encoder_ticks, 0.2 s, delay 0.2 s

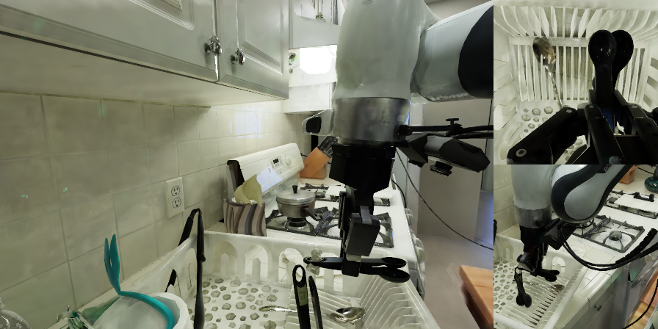R joints -113 18 138 -151 -21 141 30, 387 190 183, 7 3 -100, -22 98 2, 21. Camera 366 525 373, 46 -87 -16, -89 -46 -4
758,2253,3619,326,1807,3650,2394,21

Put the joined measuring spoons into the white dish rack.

830,2028,3546,414,2040,3741,2206,0
